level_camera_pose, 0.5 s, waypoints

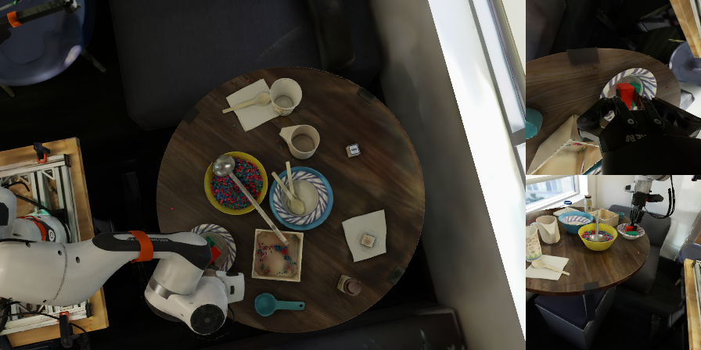R -156 1310 -52, -11 94 31, -68 -30 67, 33. Camera 1347, 0 99 14, 100 0 0
R461827237489594531432470567033

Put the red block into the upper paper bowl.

R462828237489594531432470567020
